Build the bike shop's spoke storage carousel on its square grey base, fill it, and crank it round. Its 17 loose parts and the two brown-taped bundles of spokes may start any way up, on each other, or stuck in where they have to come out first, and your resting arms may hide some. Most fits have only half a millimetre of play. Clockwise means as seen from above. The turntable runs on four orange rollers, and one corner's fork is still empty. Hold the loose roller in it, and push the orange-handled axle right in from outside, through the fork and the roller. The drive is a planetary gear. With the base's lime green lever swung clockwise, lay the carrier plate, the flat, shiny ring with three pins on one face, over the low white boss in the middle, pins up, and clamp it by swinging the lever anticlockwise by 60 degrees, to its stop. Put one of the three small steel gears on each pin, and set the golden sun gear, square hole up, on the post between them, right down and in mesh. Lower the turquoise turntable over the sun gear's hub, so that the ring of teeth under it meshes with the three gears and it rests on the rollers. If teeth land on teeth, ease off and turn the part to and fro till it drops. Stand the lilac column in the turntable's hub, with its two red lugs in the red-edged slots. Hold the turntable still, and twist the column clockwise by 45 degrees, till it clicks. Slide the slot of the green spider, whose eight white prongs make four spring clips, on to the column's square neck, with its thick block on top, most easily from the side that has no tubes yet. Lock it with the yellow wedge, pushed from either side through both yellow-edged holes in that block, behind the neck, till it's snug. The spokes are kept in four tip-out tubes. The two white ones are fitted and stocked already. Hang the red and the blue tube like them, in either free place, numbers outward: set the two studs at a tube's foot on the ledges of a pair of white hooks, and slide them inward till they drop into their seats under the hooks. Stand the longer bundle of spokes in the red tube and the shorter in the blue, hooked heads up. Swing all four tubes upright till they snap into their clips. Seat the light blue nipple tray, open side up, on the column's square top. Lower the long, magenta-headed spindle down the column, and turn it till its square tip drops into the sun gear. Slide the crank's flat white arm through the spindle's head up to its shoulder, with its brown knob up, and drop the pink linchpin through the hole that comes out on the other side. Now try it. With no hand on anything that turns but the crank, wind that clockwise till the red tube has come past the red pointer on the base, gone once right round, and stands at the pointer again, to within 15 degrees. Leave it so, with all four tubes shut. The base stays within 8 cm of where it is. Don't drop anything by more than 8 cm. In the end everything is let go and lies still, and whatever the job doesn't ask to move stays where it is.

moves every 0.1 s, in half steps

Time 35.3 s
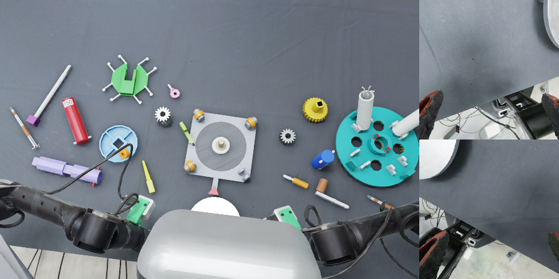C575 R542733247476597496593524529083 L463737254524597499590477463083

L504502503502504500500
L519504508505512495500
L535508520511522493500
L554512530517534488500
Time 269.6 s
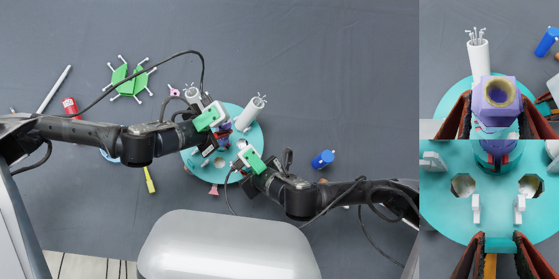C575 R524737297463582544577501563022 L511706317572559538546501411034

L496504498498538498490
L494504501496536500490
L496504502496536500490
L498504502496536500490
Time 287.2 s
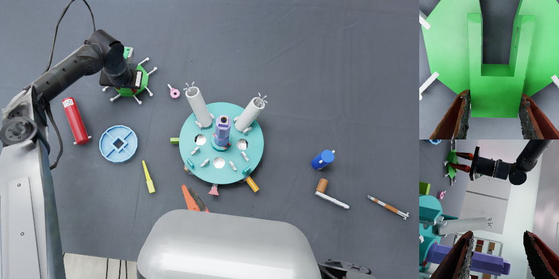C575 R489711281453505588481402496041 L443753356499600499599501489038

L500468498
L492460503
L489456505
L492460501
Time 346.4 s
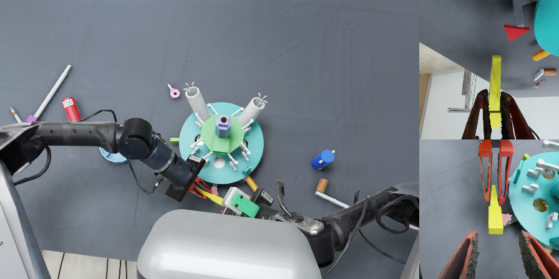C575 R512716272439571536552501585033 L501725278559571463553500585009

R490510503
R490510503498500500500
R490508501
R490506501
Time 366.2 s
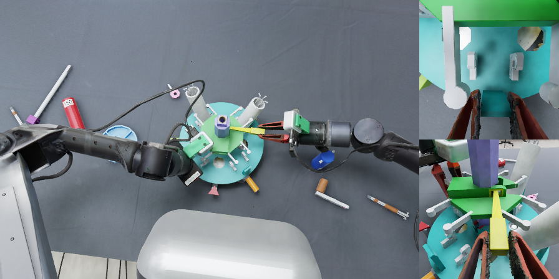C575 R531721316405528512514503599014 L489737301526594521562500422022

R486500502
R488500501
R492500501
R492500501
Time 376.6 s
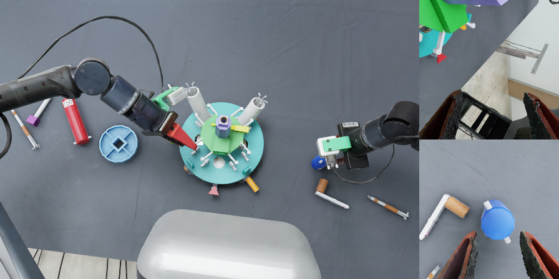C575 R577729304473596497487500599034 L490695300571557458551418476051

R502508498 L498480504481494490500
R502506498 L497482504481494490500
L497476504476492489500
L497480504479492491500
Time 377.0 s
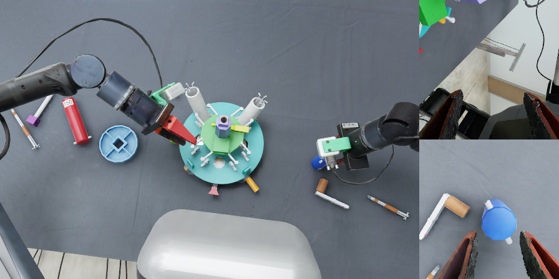C575 R578730304473596497487500599034 L491689300578542453544411492051

L497480504481494490500
L498476504476494489500
L497480504479494491500
L497482504481494490500
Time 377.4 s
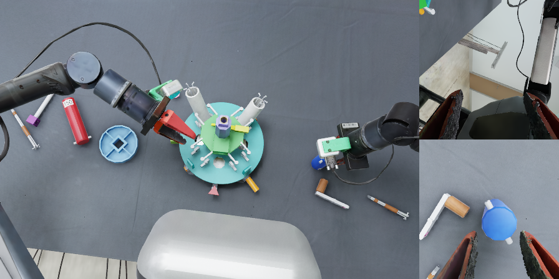C575 R578730304473596497487500599034 L491685300581531451538408505051

L497476504478494489500
L497480506481494490500
L497480506479494491500
L499476506476494487500
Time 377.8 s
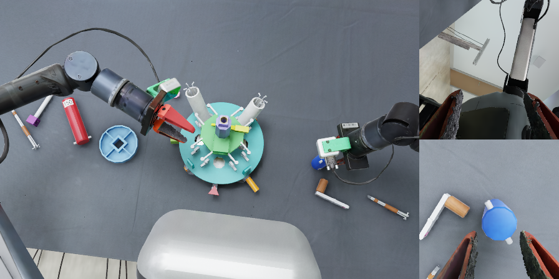C575 R578730304473596497487500599034 L491679301585518450531407518051

L498482504481494490500
L499486510479494491500
L502486516474492487500
L504490518476492489500
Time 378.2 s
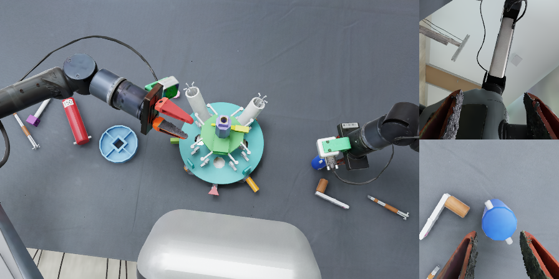C575 R578730304473596497487500599034 L491674303588502453521409536051

L506498515481494490500
L508500517483496490500
L510504517483498492500
L510504513485498494500
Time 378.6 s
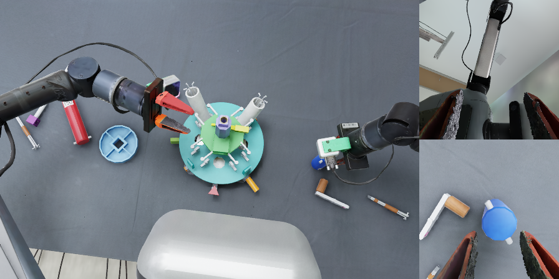C575 R578730304473596497487500599034 L492674307589491456514413546051

L509502511487498494500
L507504511489498493500
L507504511489498493500
L507504509489498495500
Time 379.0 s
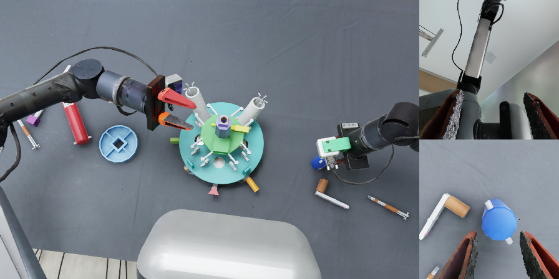C575 R578730304473596497487500599034 L493674309590485458510415552051

L507504507491498495500
L505502507493498495500
L505502507492500497500
L505502507492500497500
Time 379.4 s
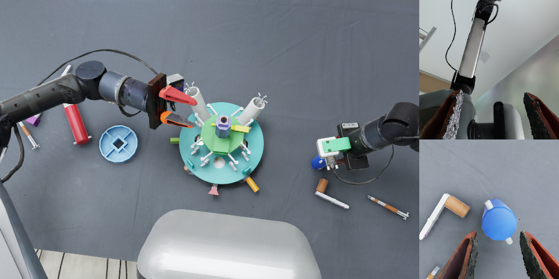C575 R578730304473596497487500599034 L494673310590480461507418556051

L507502507494498497500
L507504507491498495500
L505504505494500497500
L505506505496500498500
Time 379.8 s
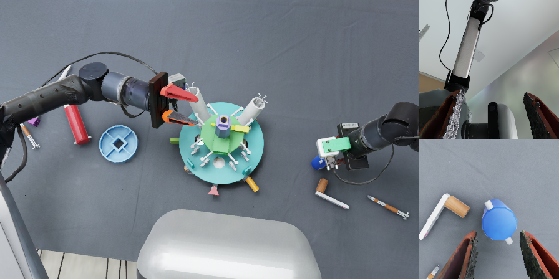C575 R578730304473596497487500599034 L495674312590477462505420560051

L505502505494500497500
L505502507491498495500
L505504505492498497500
L505504505494498497500
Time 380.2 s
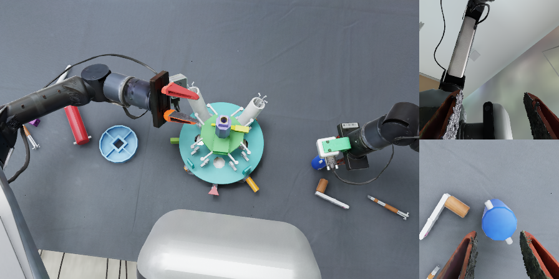C575 R578730304473596497487500599034 L495673313589473464502422563051

L505502505
L504504502
L502504500
hold
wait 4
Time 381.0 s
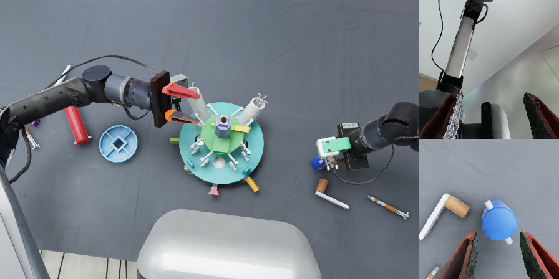C575 R578730304473596497487500599034 L496674313589472465501423564051

hold
hold
R500512500500500500521
R498524502500500498521
R498532502500500498512
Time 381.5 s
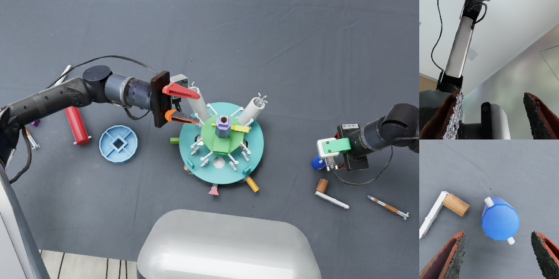C575 R579732304474597497487500599055 L496674313589472465501423564051

R494530503
R494528501
R494524501
R492522501
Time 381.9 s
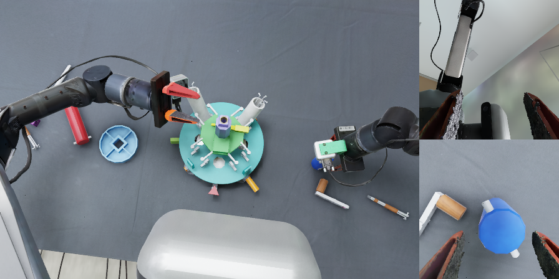C575 R578737304475597497487500599055 L496674313589472465501423564051

R490520501
R490518499
R492516499
R494514501
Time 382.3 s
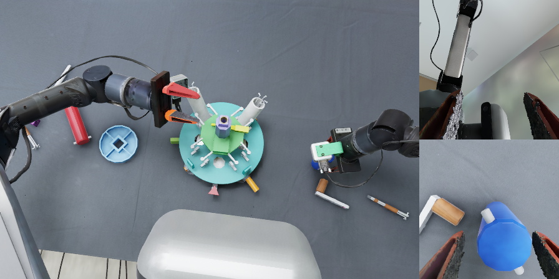C575 R577740304475597497487500599055 L496674313589472465501423564051

R494514501
R492512501
R492512501
R494510501
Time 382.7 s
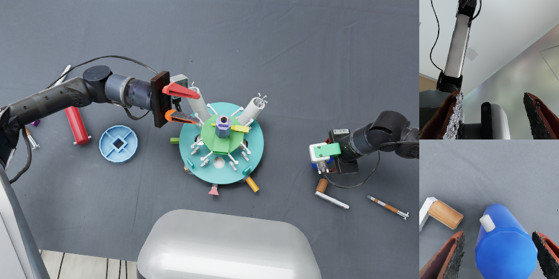C575 R577742304475597497487500599055 L496674313589472465501423564051

R494510501
R494508501
R494508501
R494510503
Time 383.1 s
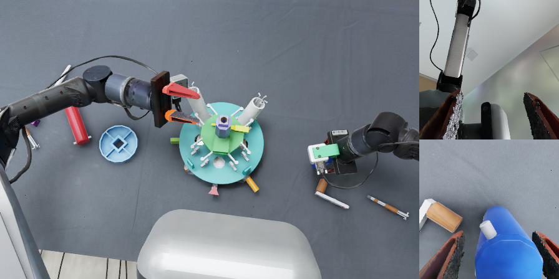C575 R576743304475597497487500599055 L496674313589472465501423564051

R494510503
R494510501
R494508501
R494510501
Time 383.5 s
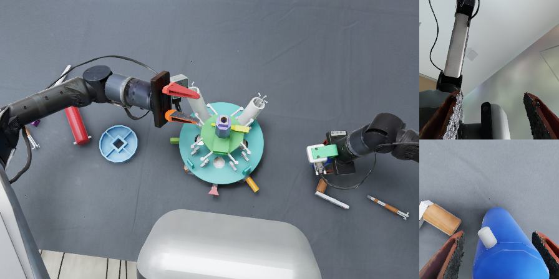C575 R576745304475597497487500599055 L496674313589472465501423564051

R494510501
R494506501
R494502503
R496500502
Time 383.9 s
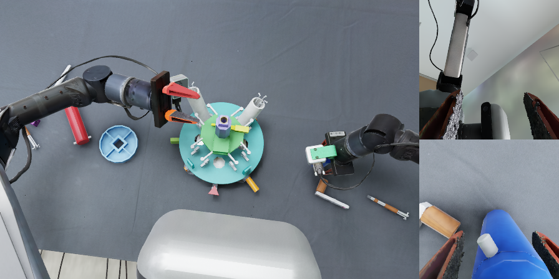C575 R576746304475597496487500599055 L496674313589472465501423564051

R496500502
hold
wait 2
R500500500500498500464
R500500500500498500464
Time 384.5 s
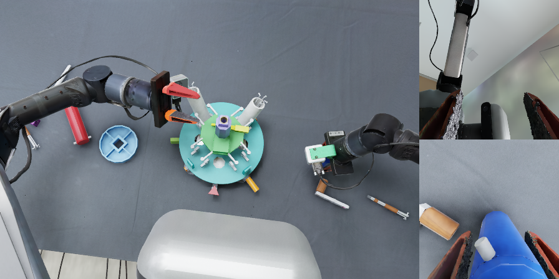C575 R575746304474597497486500599038 L496674313589472465501423564051

R500500500500500500477
R500500500500500500487
R500500500500500500487
R500500500500500500487
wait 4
R498474500
R494448501500500502490
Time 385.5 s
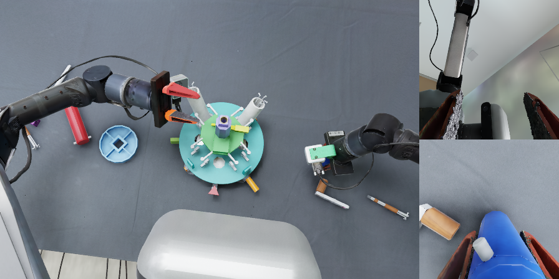C575 R574744304474596496486500599034 L496674313589472465501423564051

R474426503502498518490
R461420509504496532490
R461430511504498536490
R461440511504500534490
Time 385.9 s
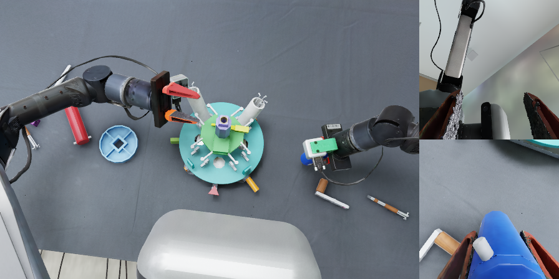C575 R565731304455589496483496598034 L496674313589472465501423564051

R459446507504498534490
R459446507504498534490
R459446507504498534490
R461446509502500534490
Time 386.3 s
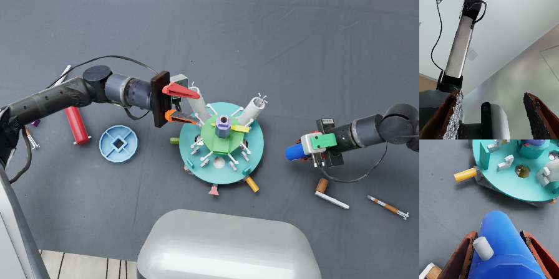C575 R555721305434575496481489598034 L496674313589472465501423564051

R459446509502500534490
R459446509504498534490
R457446507502498534490
R455446508502498534490
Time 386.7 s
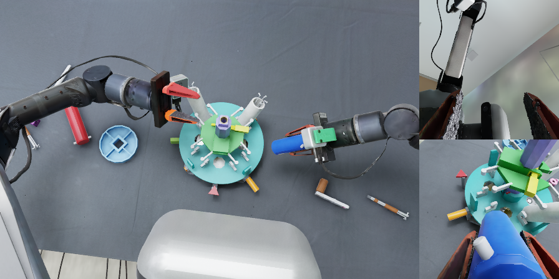C575 R546710306418558496483483597034 L496674313589472465501423564051

R453446508502498534490
R450448506502496534490
R448450506502496534490
R448450506500498534490
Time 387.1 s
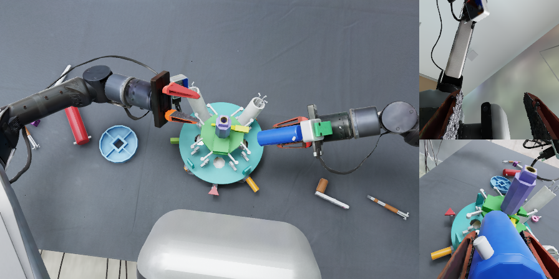C575 R538701308408539495485476596034 L496674313589472465501423564051

R448452504500496534490
R448452502500496534490
R448452504500496534490
R448452502500494534490
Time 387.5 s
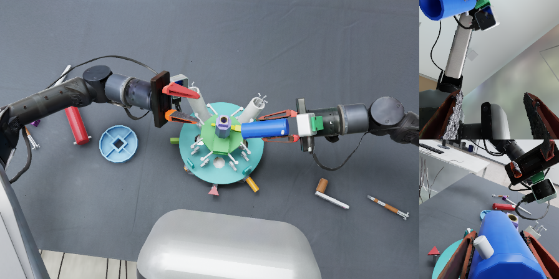C575 R527689309401513493490471595034 L496674313589472465501423564051

R446452503500494534490
R446450503500494534490
R446450501498494536490
R446450501500494536490
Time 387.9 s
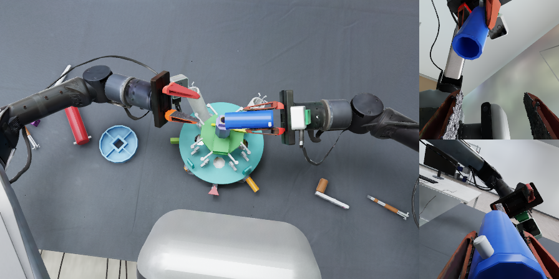C575 R518679310401489491495467594034 L496674313589472465501423564051

R443452499500494534490
R443450499500492534490
R463468496499494522490
R483490496499496508490
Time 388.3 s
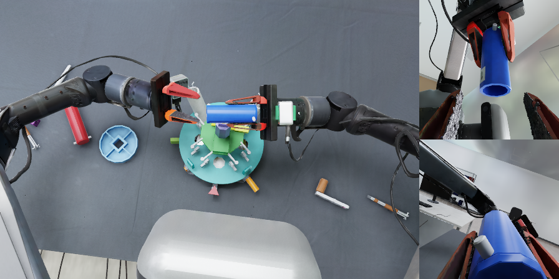C575 R510671311405472488498465594034 L496674313589472465501423564051

hold
hold
hold
hold
hold
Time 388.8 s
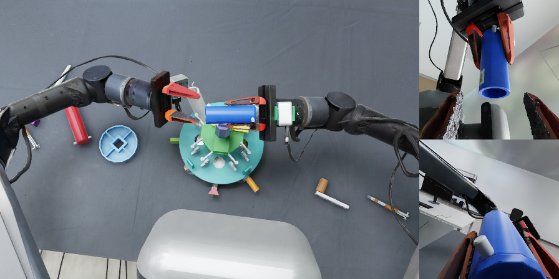C575 R509671310405471487497465594034 L496674313589472465501423564051

hold
L508494497
L513490492
L517488488
L516488486
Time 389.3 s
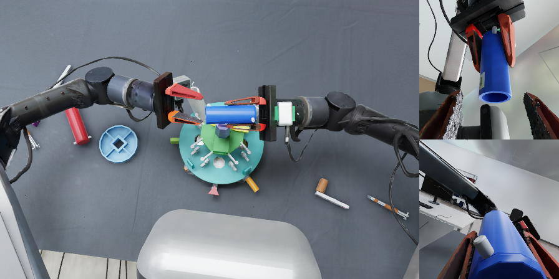C575 R509671310405471487497465594034 L497673312590472466501424565051

L515488488
L515488490
L513490490
L513490490
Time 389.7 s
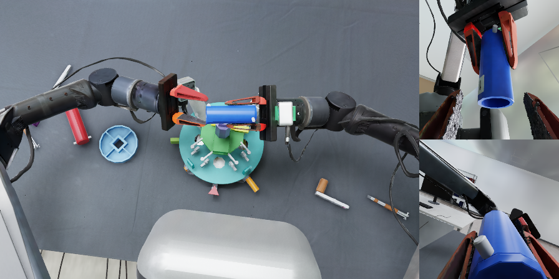C575 R509671310405471487498465594034 L500672311590472466501424565051

L513492492
L511492493
L511492493
L511492493
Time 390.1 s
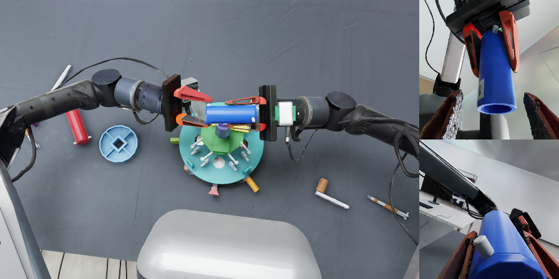C575 R509671310405471487498465594034 L502672311590472466501424565051

L511492493
L511492493
L511492493
L511492493
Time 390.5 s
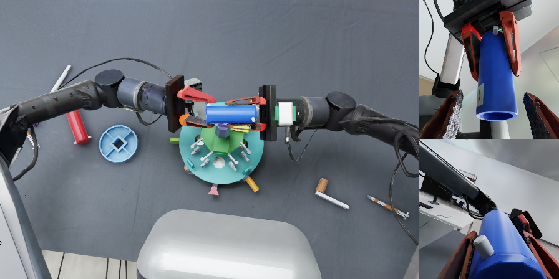C575 R509671310405471487498465594034 L503671310590472466501424565051

L511492491
L511492491
L509492493
L505492495
